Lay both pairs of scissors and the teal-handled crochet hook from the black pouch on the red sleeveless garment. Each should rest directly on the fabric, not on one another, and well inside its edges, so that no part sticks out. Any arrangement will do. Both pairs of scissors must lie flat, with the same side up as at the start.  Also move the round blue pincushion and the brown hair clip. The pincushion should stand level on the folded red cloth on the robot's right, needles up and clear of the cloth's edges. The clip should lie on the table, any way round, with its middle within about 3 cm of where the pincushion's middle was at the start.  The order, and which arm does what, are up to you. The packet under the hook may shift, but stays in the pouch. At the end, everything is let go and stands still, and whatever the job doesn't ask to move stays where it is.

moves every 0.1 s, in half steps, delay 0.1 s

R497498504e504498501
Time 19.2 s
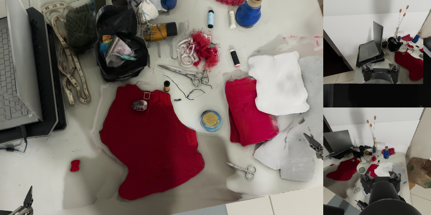C575 R602755307457558569585501552090e594736179 L415754269504559580600503492089e440711128

R490488515503496496500e518494504
R480478532507490493500e537488511
R465466546509484491500e556480518
R450460556509480491500e571472526
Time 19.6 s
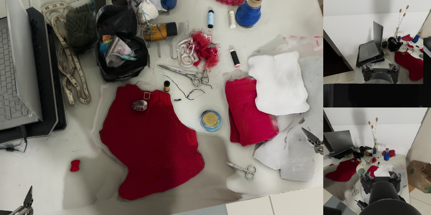C575 R600752312456557570583497555090e599734181 L415754269504559580600503492089e440711128

R431456561512476489500e584462534
R413456561512472487500e594450539
R396462552510470487500e600440550
R379472542506468489500e603428561
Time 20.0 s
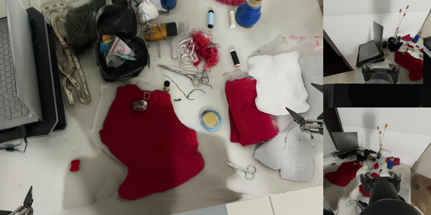C575 R585743325449553567573486567090e615726188 L415754269504559580600503492089e440711128

R367484526501466490500e603416571
R361500509499466490500e598404582
R360520489493468491500e589394589
R365542467487470490500e577386599
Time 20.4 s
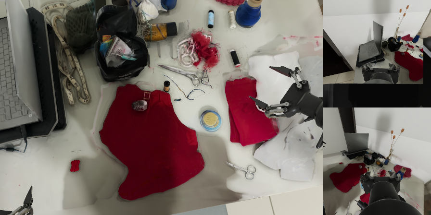C575 R559740330438555557558482580090e634709202 L415754269504559580600503492089e440711128

R382560447484472488500e564380608
R401578430478476485500e549376612
R427594417474482480500e530374617
R454602407473486476500e514376617
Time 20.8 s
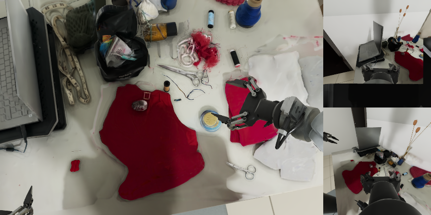C575 R537751321435565540544489589090e645686222 L415754269504559580600503492089e440711128

R484608399471488474500e498380617
R514608399472492470500e483384613
R540610397472496466500e469394609
R567592408479498463500e460402598
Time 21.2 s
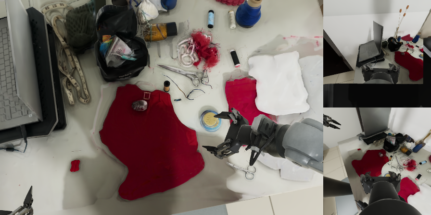C575 R536773302447582523540500592090e645664244 L415754269504559580600503492089e440711128

R580578418483500461500e454412589
R591566424483500461500e449424580
R594552434487500466500e448436570
R590538448490502468500e452446556
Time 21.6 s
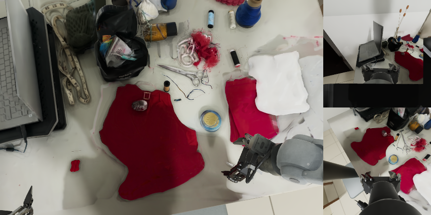C575 R552788287470595514542500591090e636647261 L415754269504559580600503492089e440711128

R578526458492502473500e458458545
R559514470495500481500e467470532
R537508483497498490500e479482517
R515502494e491492509
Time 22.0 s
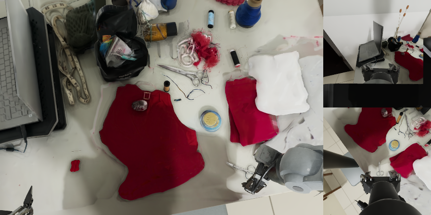C575 R566792280486599509544498590090e629640269 L415754269504559580600503492089e440711128

R504500501
hold
hold
hold
R495508505500500498460
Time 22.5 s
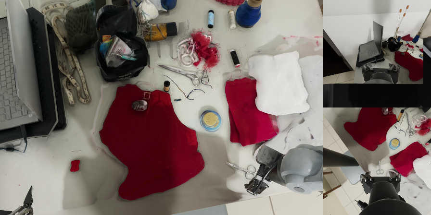C575 R567792279487599509543497590090e628639270 L415754269504559580600503492089e440711128

R489516509500500498460
R485520506500500500460
R488518502500500500470
R494514501500500500481
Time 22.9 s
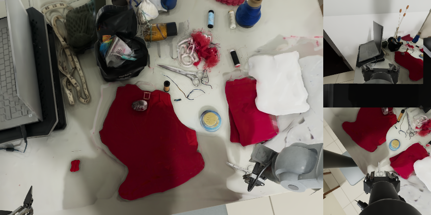C575 R565795281488599510543496590049e627642272 L415754269504559580600503492089e440711128

R496514499498500500491
R498516502
R498516502
R498514500
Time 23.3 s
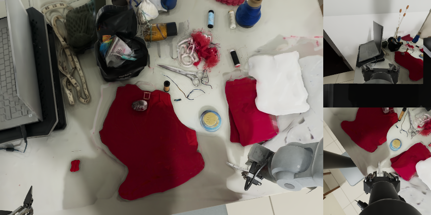C575 R564798282488599509543497590030e626646275 L415754269504559580600503492089e440711128

R498512500
R498512502
R498510502
R500508500
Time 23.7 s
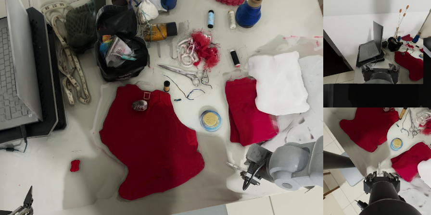C575 R563800282488599509543497590030e626648276 L415754269504559580600503492089e440711128

R500510500
R500510500
R500510500
R500508500
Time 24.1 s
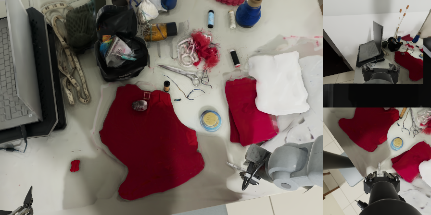C575 R563802282488599509543497590030e625649278 L415754269504559580600503492089e440711128

R500508500
R500508500
R500508500
R500508502
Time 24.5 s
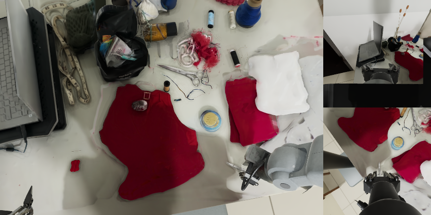C575 R563803282488599509543497590030e624650278 L415754269504559580600503492089e440711128

R500508502
R500510500
R500500500
R500500500
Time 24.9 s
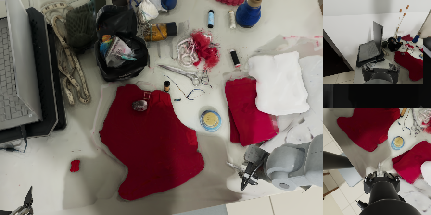C575 R563804282488599510543497590030e624651279 L415754269504559580600503492089e440711128

R502490500
R502490500
R500496500e503498496
hold
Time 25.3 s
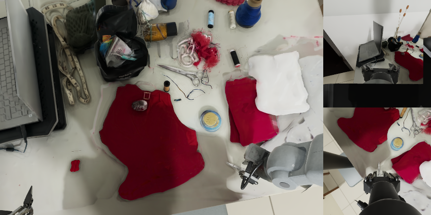C575 R563803283488599510543497590030e624650279 L415754269504559580600503492089e440711128

R501500496
R499500494
R499500494
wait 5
R500500500502498500470
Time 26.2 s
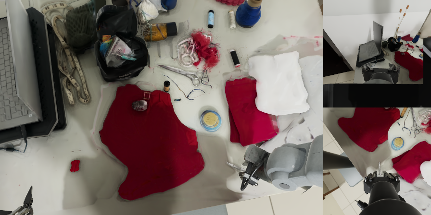C575 R563803282488599509543497590030e625650278 L415754269504559580600503492089e440711128

R500500500502498502470
R500486498500500502482
R502470502
R497448504
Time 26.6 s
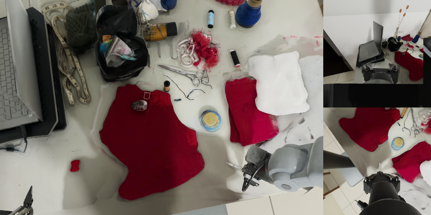C575 R563802281487599509542497590000e625649278 L415754269504559580600503492089e440711128

R497434506
R497456510
R497484510
hold
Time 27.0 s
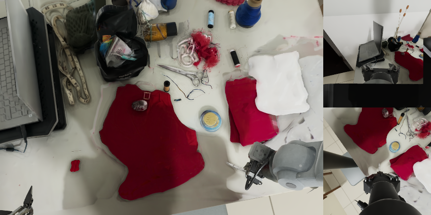C575 R563792282487599509543497590000e628641272 L415754269504559580600503492089e440711128

hold
hold
R504498499500498500535
R508496497500498500535
R508496499500500500527
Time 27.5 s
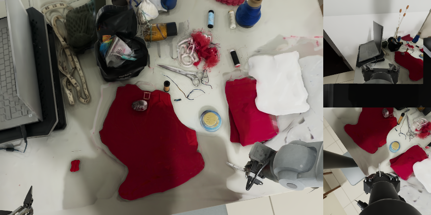C575 R563792281487599509542497591017e628641271 L415754269504559580600503492089e440711128

R506494499500500500509
R504494499
R506494499
R506496499
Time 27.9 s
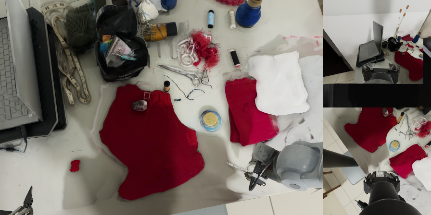C575 R565791281487599509542497591034e628639270 L415754269504559580600503492089e440711128

R506496497
R506494497
R506494497
R506496501
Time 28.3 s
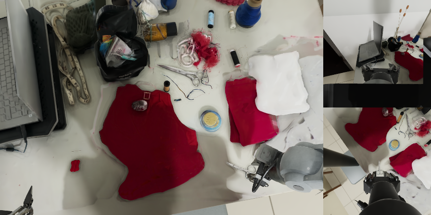C575 R567790280487599509542497591034e628638268 L415754269504559580600503492089e440711128

hold
hold
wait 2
R493510505502498500496
R489518507
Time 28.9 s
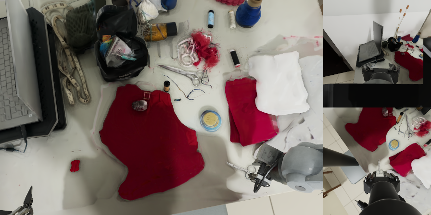C575 R567790280487599509542497591034e628637268 L415754269504559580600503492089e440711128

R487522504500498500500
R490522503
R492518503498498500500
R496518499
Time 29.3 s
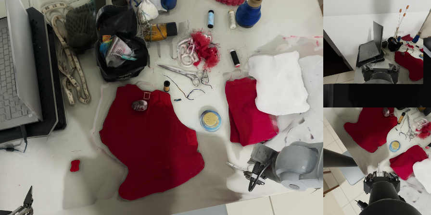C575 R564794282487599510540496591031e628642271 L415754269504559580600503492089e440711128

R498518502
R498516500
R498514502500498500500
R500514500
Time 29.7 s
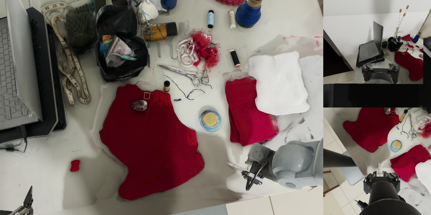C575 R563797282487599509540497592031e627645274 L415754269504559580600503492089e440711128

R500514500
R498512502
R498510502
R500510502
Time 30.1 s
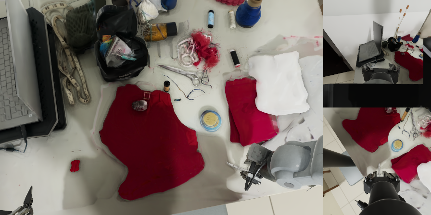C575 R563799282487599509539497592031e626647276 L415754269504559580600503492089e440711128

R500510500
R500510500
R500510500
R500510500
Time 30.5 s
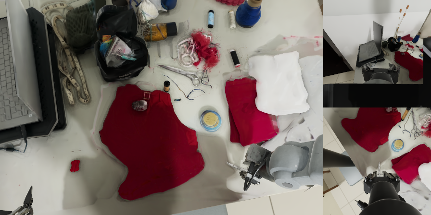C575 R563801282487599509539497592031e625648277 L415754269504559580600503492089e440711128

R500508500
R500508500
R502508502
R502508502
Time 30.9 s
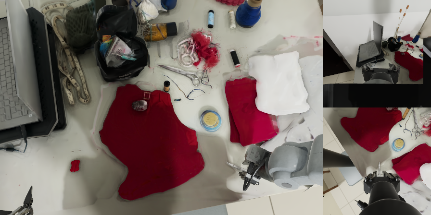C575 R563803282487599509539497592031e625650278 L415754269504559580600503492089e440711128

R500508500
R500506500
hold
hold
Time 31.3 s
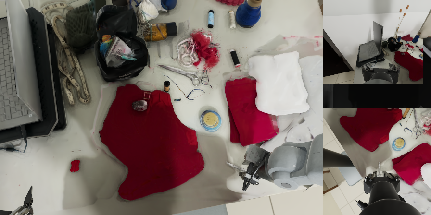C575 R563804282487599509539497592031e624650279 L415754269504559580600503492089e440711128

hold
R500502502
R500504500
R500506500
R500508500
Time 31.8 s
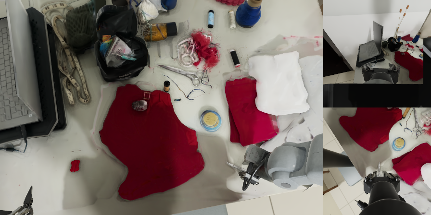C575 R563804283487599509539497592031e624651279 L415754269504559580600503492089e440711128

R502506498
R500500500
R500500500
R502496500
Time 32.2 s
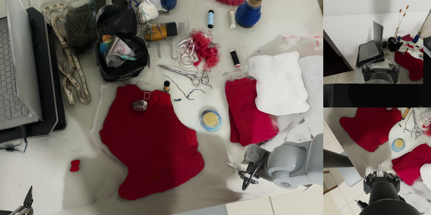C575 R562803283486599510539496592031e624650279 L415754269504559580600503492089e440711128

R502494498
R500494500e503496494
hold
hold
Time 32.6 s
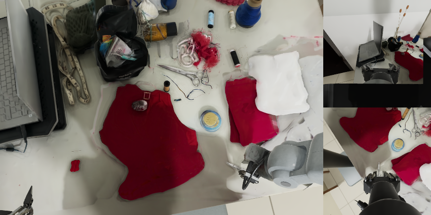C575 R563803283487599509539497592031e624650278 L415754269504559580600503492089e440711128

R501500494
R501500492
R501500494
hold
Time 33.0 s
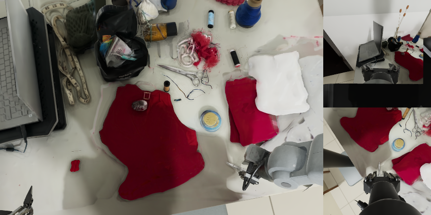C575 R563803282487599509539497592031e625650278 L415754269504559580600503492089e440711128

hold
hold
R502502500500500498469
R502500500500500498469
R498484498498500500481
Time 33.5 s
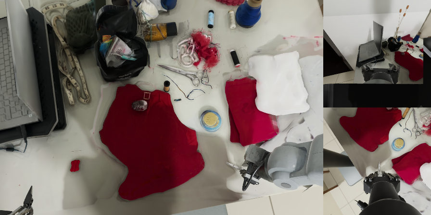C575 R563803282487599509539496592010e625649278 L415754269504559580600503492089e440711128

R498470500
R499450506
R499436504
R497456508
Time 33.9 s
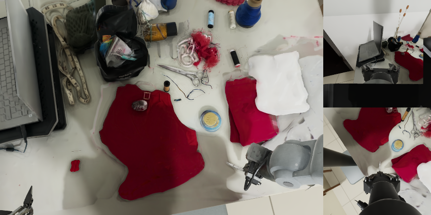C575 R563798281488599508539498592000e626646275 L415754269504559580600503492089e440711128

R497484508
hold
hold
hold
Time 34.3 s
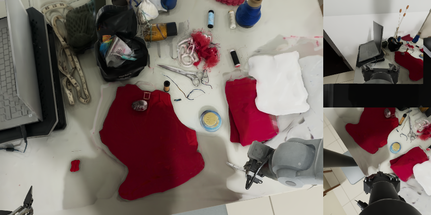C575 R563792282487599508539497592000e628641271 L415754269504559580600503492089e440711128

hold
R519488495500500500535
R536474487502500500535
R523480495502502500527
R506492503500502500509e497486495
Re493494505
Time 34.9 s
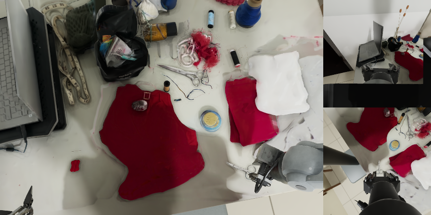C575 R567789280487599509539497592033e629637267 L415754269504559580600503492089e440711128

hold
hold
hold
R495510503502500500492
R491520505502500500492
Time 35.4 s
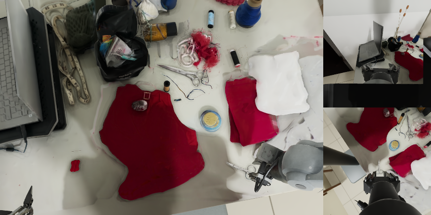C575 R567789281487599509539497592033e628637268 L415754269504559580600503492089e440711128

R488526500500500500494
R490524501
R492522499
R496520499
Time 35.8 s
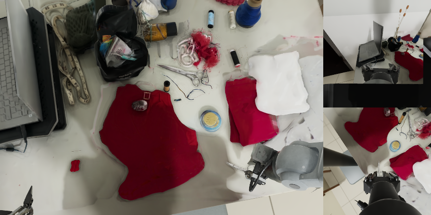C575 R565794282487599510539496592027e628642271 L415754269504559580600503492089e440711128

R498520500
R498518500
R498516500
R498514500
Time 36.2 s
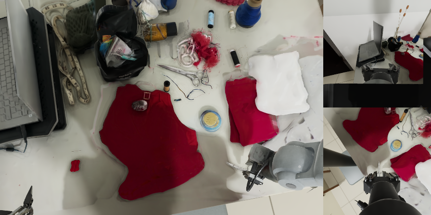C575 R564797282487599509539496592027e628646273 L415754269504559580600503492089e440711128

R498512500
R498512500
R498510502
R500510502
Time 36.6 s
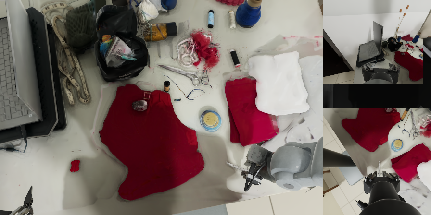C575 R564800282487599509539496592027e627648275 L415754269504559580600503492089e440711128

R500510502
R500510500
R500510500
R500510500
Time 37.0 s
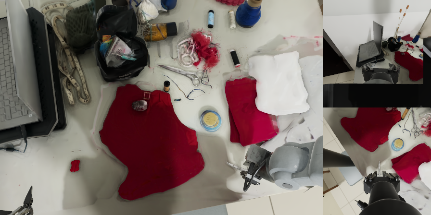C575 R563801282487599509539496592027e626649276 L415754269504559580600503492089e440711128

R500510500
R500508500
R500506502
R500506502
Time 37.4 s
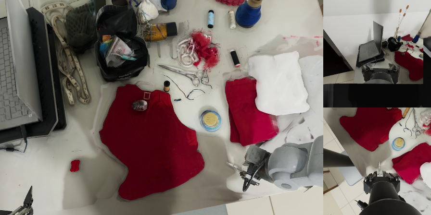C575 R563803282487599509539497592027e626651277 L415754269504559580600503492089e440711128

R500506502
R500506500
hold
hold
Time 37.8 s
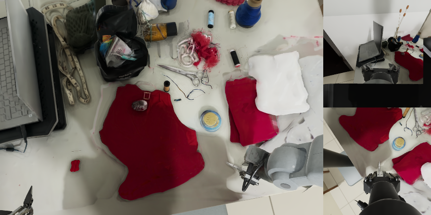C575 R563804282487599509539496592027e625651278 L415754269504559580600503492089e440711128

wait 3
R502502500
R502504500500500500489
R502504500500500500489
R502504498500500500482
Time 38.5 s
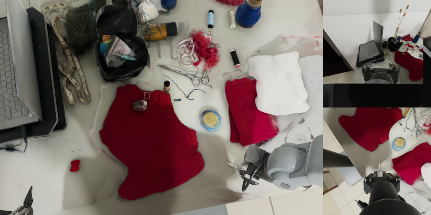C575 R563804282487599510539496592021e625652278 L415754269504559580600503492089e440711128

R503504496500500500487
R503502496500500500488
R500502498500500500492
R500502498500500500492
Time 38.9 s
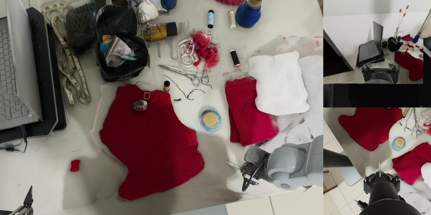C575 R563805282487599510539496592008e625651278 L415754269504559580600503492089e440711128

R500502498500500500492
hold
R502486498
R502472498498502500492
R498448502
R495434505
R495456507e505462478
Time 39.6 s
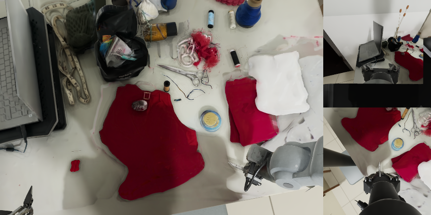C575 R564800281488599508540497592008e627648275 L415754269504559580600503492089e440711128

R495484509e497482495
R500496502
hold
hold
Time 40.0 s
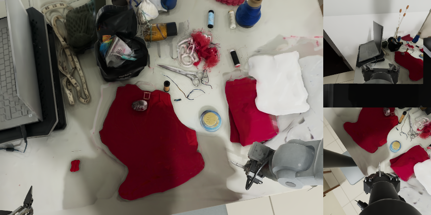C575 R563794282488599509540497592008e627643272 L415754269504559580600503492089e440711128

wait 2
R481486505
R464474511
R460476515502496500492
R468486512e465482532
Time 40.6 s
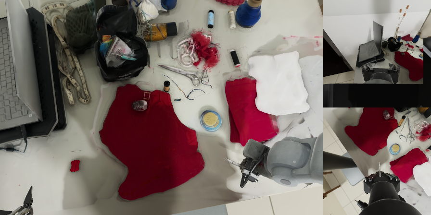C575 R559791284487599509540497591008e626642274 L415754269504559580600503492089e440711128

R473492506e461480535
R475492507
R479494505
R479496505500496500492e468486524
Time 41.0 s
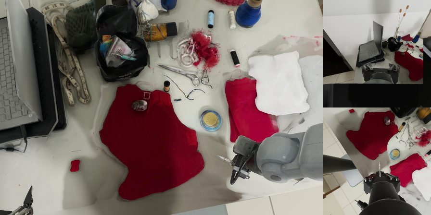C575 R553789285487599510540496592008e620639279 L415754269504559580600503492089e440711128

R475496507e460484529
R474496511
R472496510
R479498507500496500492
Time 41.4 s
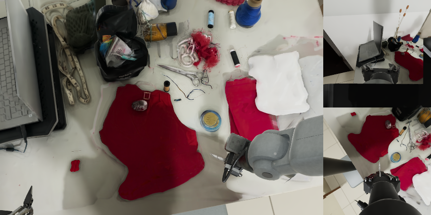C575 R548788287487599509538497592008e614637284 L415754269504559580600503492089e440711128

R479498507e467488522
R477498509e460488525
R474498511
R472500510500496500492
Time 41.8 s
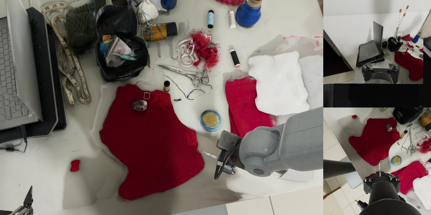C575 R543787288487599509537497593008e608636288 L415754269504559580600503492089e440711128

R477500509
R479500509
R475500509e465494519
R472500510500498500492e459494521
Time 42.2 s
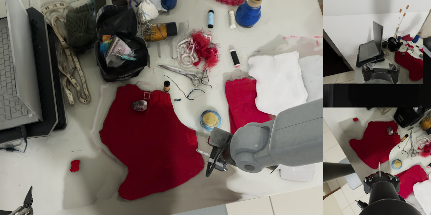C575 R538787290486599508536497593008e604636291 L415754269504559580600503492089e440711128

R472500510
R477502507500496500492
R477502507
R475502509
